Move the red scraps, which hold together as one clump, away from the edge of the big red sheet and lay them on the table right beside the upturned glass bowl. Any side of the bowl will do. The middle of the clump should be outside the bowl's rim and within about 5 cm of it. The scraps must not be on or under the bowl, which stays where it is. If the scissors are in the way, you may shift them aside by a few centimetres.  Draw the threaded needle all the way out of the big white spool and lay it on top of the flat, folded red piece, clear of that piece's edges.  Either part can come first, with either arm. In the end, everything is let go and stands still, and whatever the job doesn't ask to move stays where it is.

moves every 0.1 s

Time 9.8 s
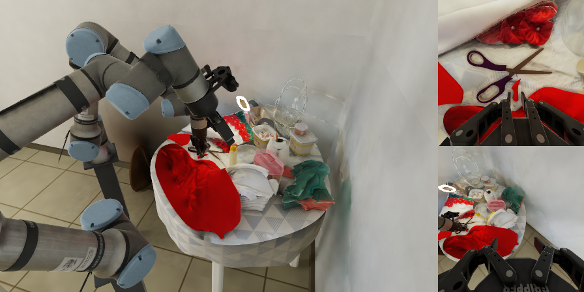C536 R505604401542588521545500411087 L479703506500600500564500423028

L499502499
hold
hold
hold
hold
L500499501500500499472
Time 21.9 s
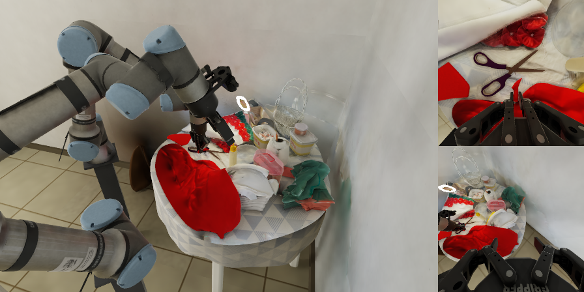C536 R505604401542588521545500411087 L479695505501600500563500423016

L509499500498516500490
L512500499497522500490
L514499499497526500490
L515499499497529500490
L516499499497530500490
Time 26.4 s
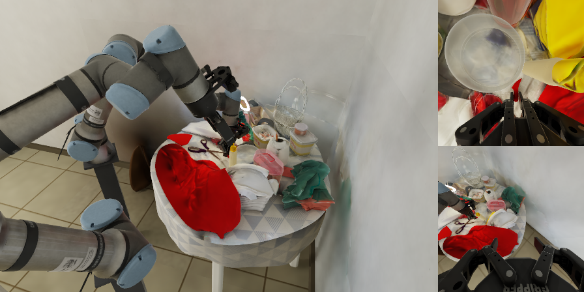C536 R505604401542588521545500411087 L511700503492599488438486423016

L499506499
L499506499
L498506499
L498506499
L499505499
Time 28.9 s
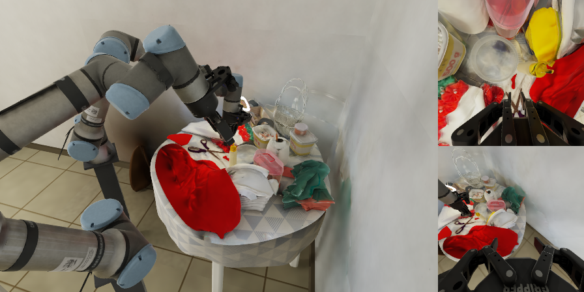C536 R505604401542588521545500411087 L512682504491599488438485423025

L501459502
L501474502
L500486502
L501492502
L501496501
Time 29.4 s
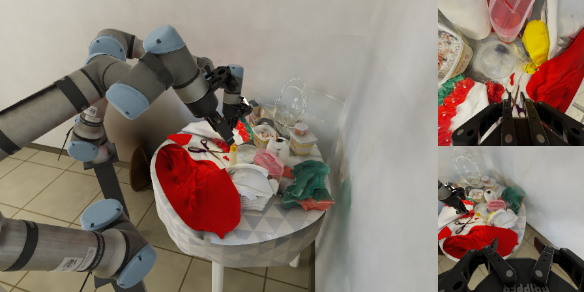C536 R505604401542588521545500411087 L512674504491599488438485423025

L501497501
L501498501
hold
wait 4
L503501499500500499500
L513502496498499496500
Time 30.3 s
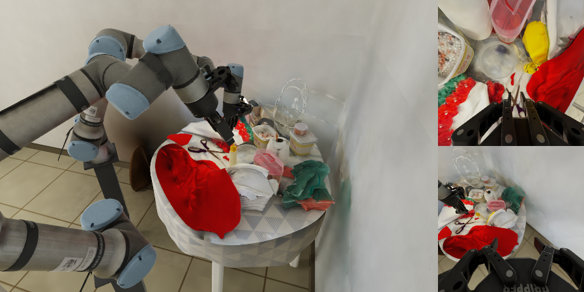C536 R505604401542588521545500411087 L512673505492599488438485423025

L527504493495497491500
L544505488492496485500
L560505484489494479500
L572502481486494474500
L580496478483494470500
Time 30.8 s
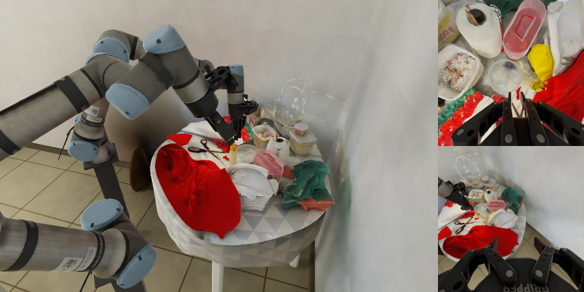C536 R505604401542588521545500411087 L526674501509597480439489421025

L584489477481495467500
L582482476480497466500
L576476476480499466500
L567472477481501467500
L555470479483502469500
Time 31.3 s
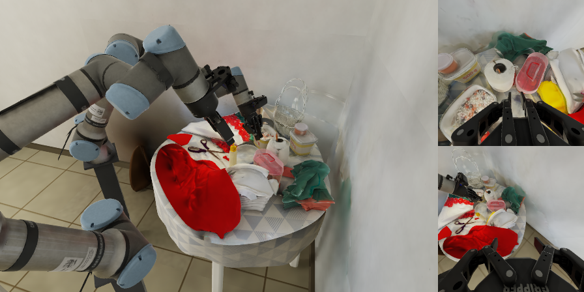C536 R505604401542588521545500411087 L550668494542582462439495421025

L543471481485503473500
L532474484488503477500
L521481488491503483500
L512488492494502489500
L506495495497501494500
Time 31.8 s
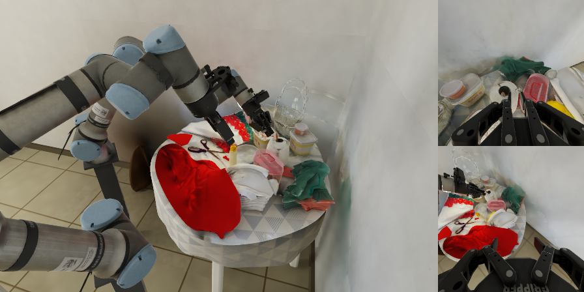C536 R505604401542588521545500411087 L560660490558566452436500423025

L503499497498501498500
L501501498
L500502499
hold
hold
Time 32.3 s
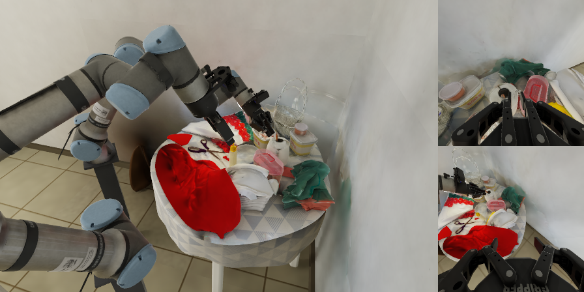C536 R505604401542588521545500411087 L560660489558564450435500424025

hold
hold
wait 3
L502503499
L504505497
L505507496
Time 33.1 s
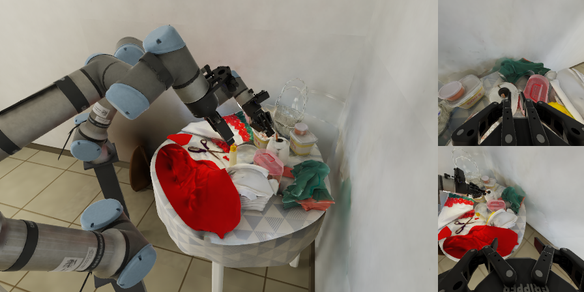C536 R505604401542588521545500411087 L561661489558565450436499424025

L506508495
L506508494
L505507495
L505507495
L504505496
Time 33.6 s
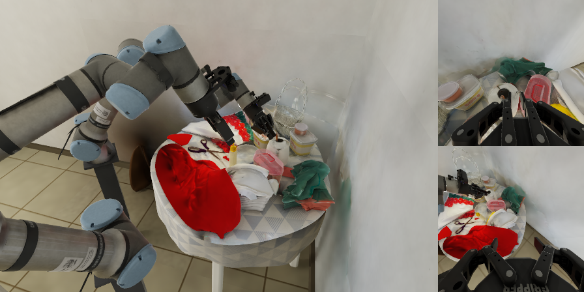C536 R505604401542588521545500411087 L562663488558565450436499424025

L504505496
L504505496
L503505496
L503504496
L503504496
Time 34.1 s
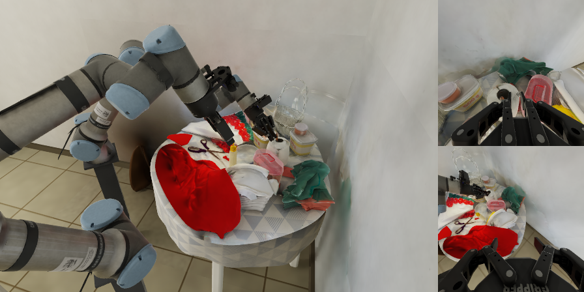C536 R505604401542588521545500411087 L563664487558565450436499424025

L503503497
L503503497
L502503497
L502503497
L502503497
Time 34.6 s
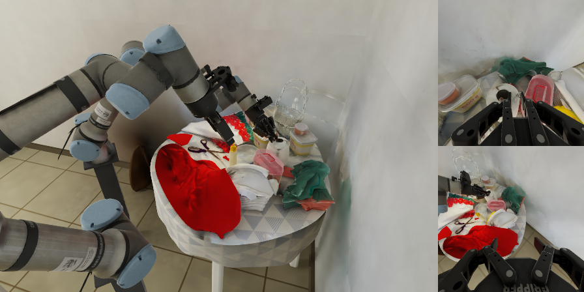C536 R505604401542588521545500411087 L564665486558565450436499424025

L502503497
L502503497
L502503497
L502503497
L502503497
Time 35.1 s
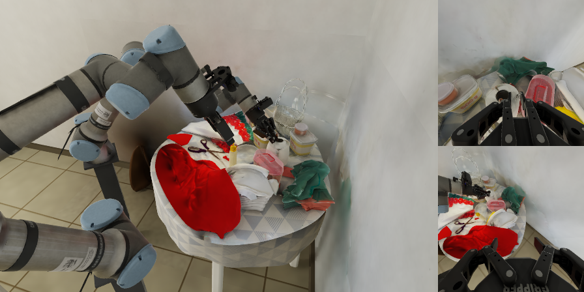C536 R505604401542588521545500411087 L564666486558565450436499424025

L502502498
L502501498
hold
hold
hold
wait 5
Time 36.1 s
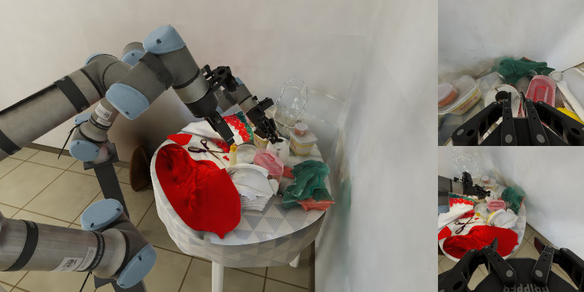C536 R505604401542588521545500411087 L565667485558564450435499424025

L499500500500500500475
L499500500500500500475
L499500500500500500475
hold
L500500500500500500486
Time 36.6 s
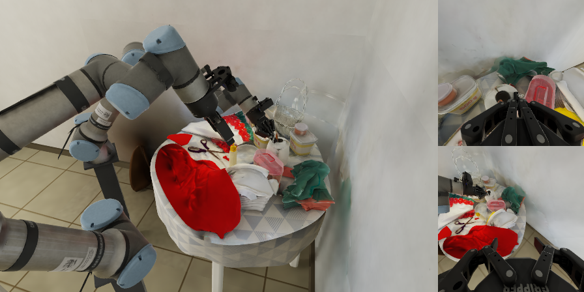C536 R505604401542588521545500411087 L565667485558565450435499424002

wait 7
L500493500
L499487499
L498478499
L498472498
L498471498
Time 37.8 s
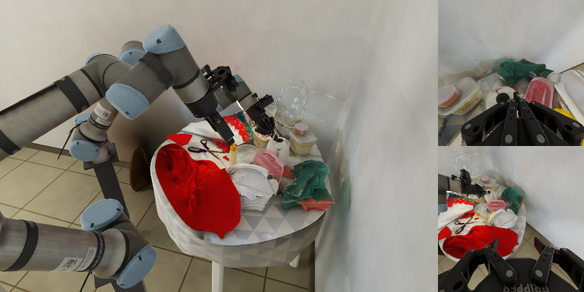C536 R505604401542588521545500411087 L565662485558564450435500424002

L498472498
L498479498
L499486499
L499492499
L500496499
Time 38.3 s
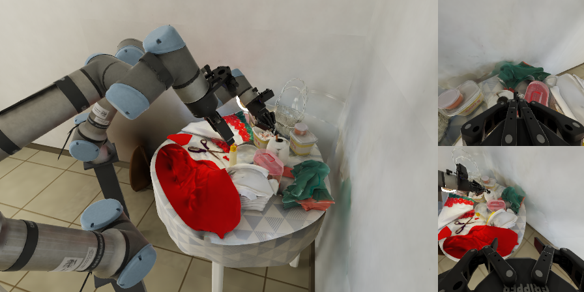C536 R505604401542588521545500411087 L564657485558564450435499424002

hold
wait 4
L497503505501499501498
L488512517504496505498
L474524536508492511498
L453540559513488518498
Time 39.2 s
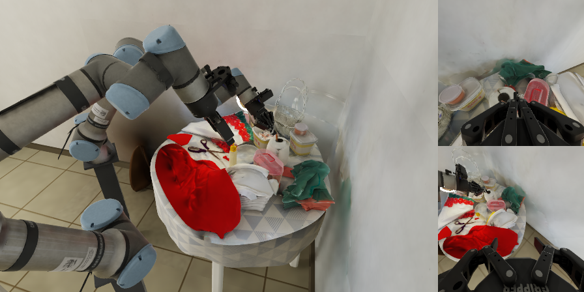C536 R505604401542588521545500411087 L562658488557568454438499422002

L428553579517485526498
L437545567515488522498
L414551577518487528498
L389554585520487533498
L405543569517490527498
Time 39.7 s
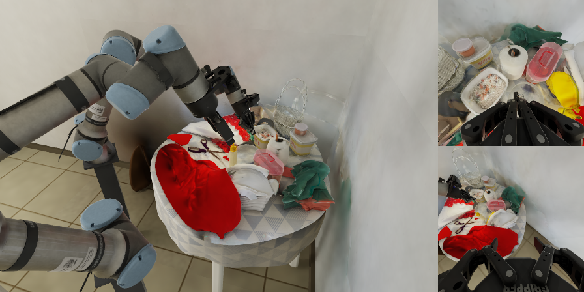C536 R505604401542588521545500411087 L540673510541588475450499414002

L379545576519490533498
L406532554514493524498
L380533560516493530498
L407524544512495523498
L381524550515496529498
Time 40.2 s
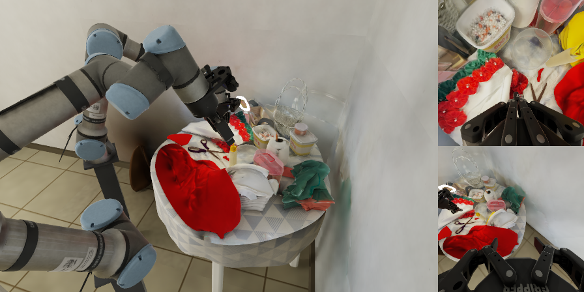C536 R505604401542588521545500411087 L508683529516599494457501410002

L362521552516497534498
L385515541513498528498
L375511540513499530498
L379506535512500529498
L386503530510501528498
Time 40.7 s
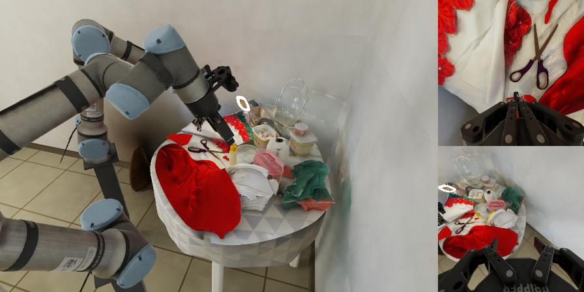C536 R505604401542588521545500411087 L472688542485599508459502409002

L407501523508501523498
L436500515505501516498
L462500508503501509498
L480500504501500505498
L490501502
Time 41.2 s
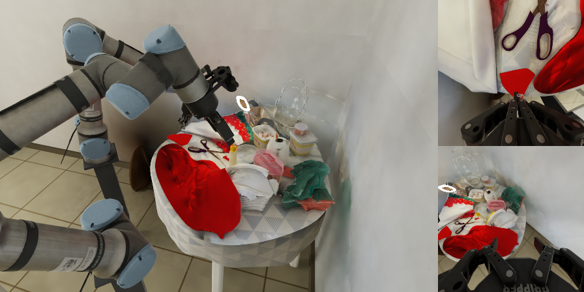C536 R505604401542588521545500411087 L454688547470594514458500409002

L495501501
L497501500
hold
hold
hold
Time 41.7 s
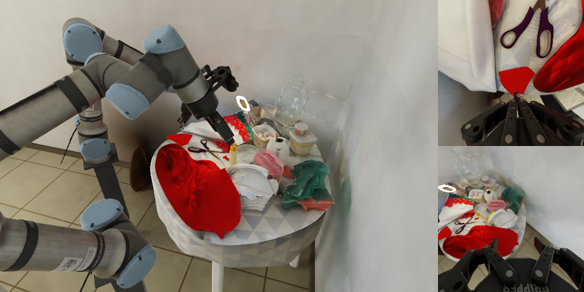C536 R505604401542588521545500411087 L452688547469594514458499409002

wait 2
L501506500
L501510500
L501515500
L501514500
L501514500
L501514500
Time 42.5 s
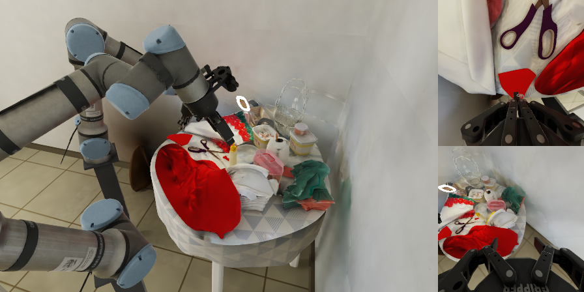C536 R505604401542588521545500411087 L452691547469594514458499409002

L500514500
L500514499
L500513499
L500512499
L501512499
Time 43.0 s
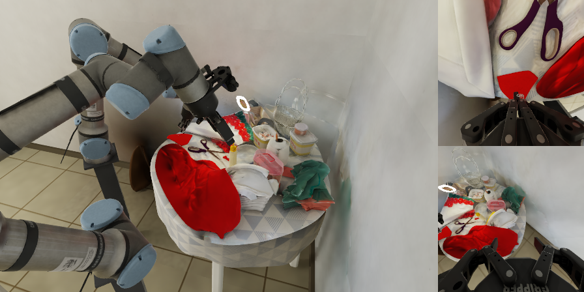C536 R505604401542588521545500411087 L452695547469594514458499409001

L501511500
L501510500
L501509500
L500507499
L500507499
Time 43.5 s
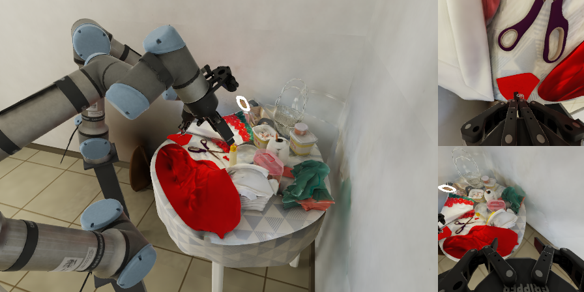C536 R505604401542588521545500411087 L453698547469594514458499409001

L500506499
L500506499
L501506499
L501505500
L501505500
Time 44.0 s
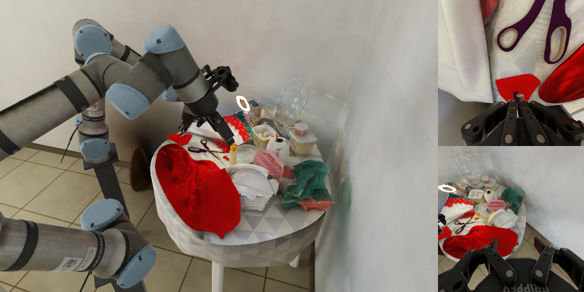C536 R505604401542588521545500411087 L453699547469594514458499409001

L501505500
L500505500
L500505499
L500505499
L500505499
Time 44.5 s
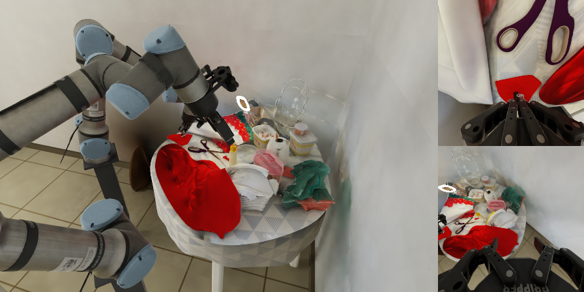C536 R505604401542588521545500411087 L452700547469594514458499409001

L500505500
L501504500
L501503500
L501502500
hold
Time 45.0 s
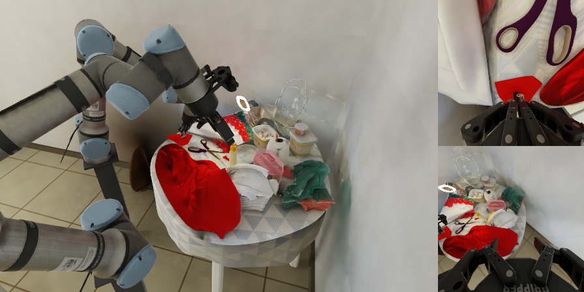C536 R505604401542588521545500411087 L453701547469594514458499409001

hold
L500501499500500500520
L500501499500500500520
L500500499500500500520
L500500500500500500520
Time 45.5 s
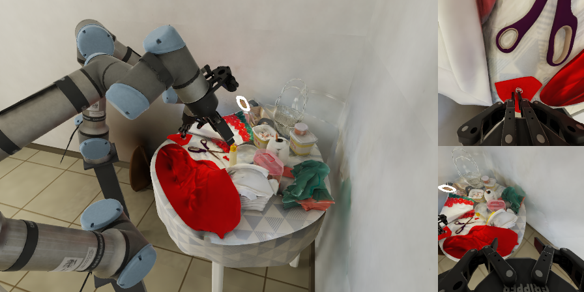C536 R505604401542588521545500411087 L453702547469594514458499409016

L500499500500500500510
hold
L499493501
L498486501
L496473502
L495462503
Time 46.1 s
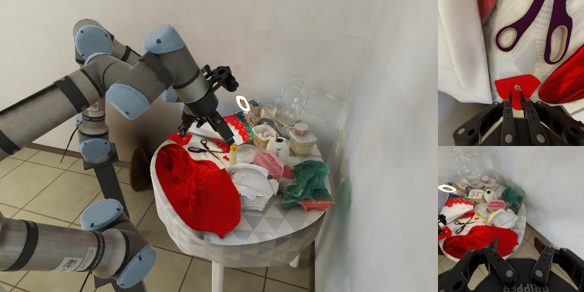C536 R505604401542588521545500411087 L452699547469594514458499409021

L494454504
L493450504
L494455504
L495461504
L497473503
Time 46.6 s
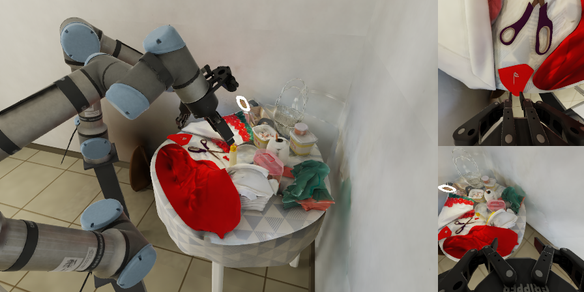C536 R505604401542588521545500411087 L450686548469594514458499409021

L498483502
L499490502
L500494502
L500496502
L500498501
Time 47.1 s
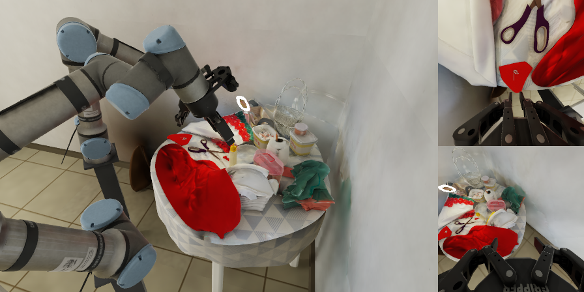C536 R505604401542588521545500411087 L450683548469594514458499409021

L500498501
hold
hold
hold
hold
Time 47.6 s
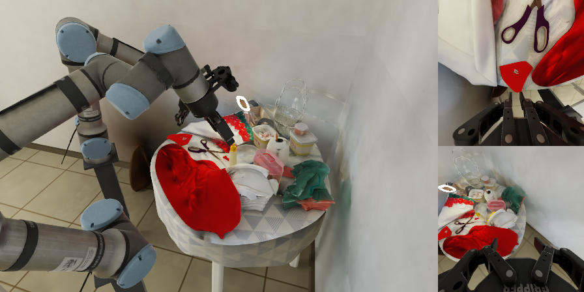C536 R505604401542588521545500411087 L450682548469594514458500409021

hold
hold
hold
hold
hold
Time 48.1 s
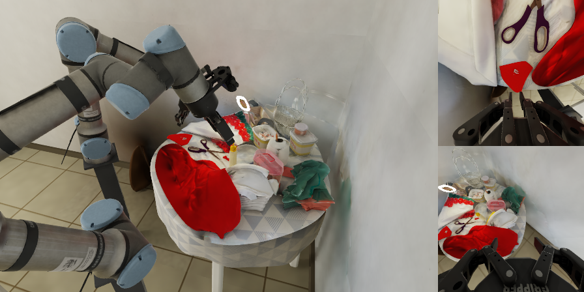C536 R505604401542588521545500411087 L450682548469594514458500409021

hold
hold
hold
hold
hold
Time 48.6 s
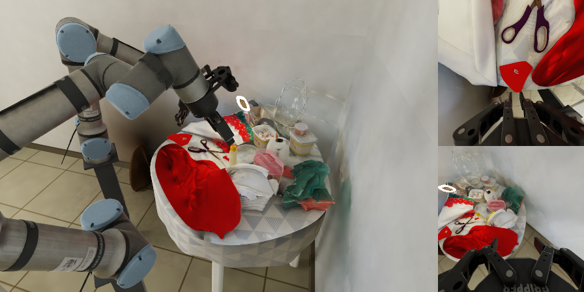C536 R505604401542588521545500411087 L450682548469594514458500409021

done
